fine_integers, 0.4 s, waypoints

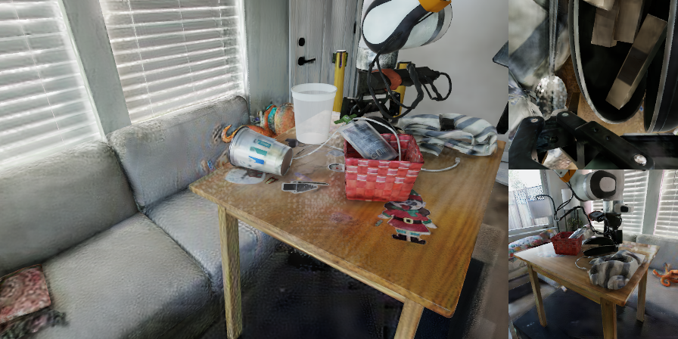R 552 -72 20, -1 0 -100, 42 91 0, 88. Camera 144 601 337, 71 -52 -48, -62 -79 -6
55195,-7223,1978,-6742,-30629,10,8840

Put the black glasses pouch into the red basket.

55095,-7156,2202,-6774,-30644,-29,8840
